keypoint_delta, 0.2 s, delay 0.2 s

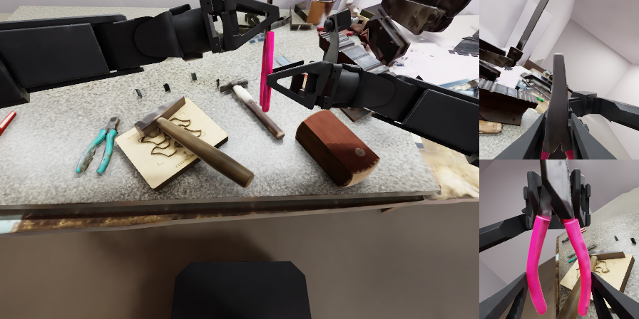R 56 236 292, -100 -9 3, -2 57 82, 66. L 46 163 338, 98 -16 13, 2 -54 -84, 28. Base. Camera 431, 2 86 50, 100 -2 0

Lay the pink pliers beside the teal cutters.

R500500500501485480500514522 L504500500500503505501494492 B500500500
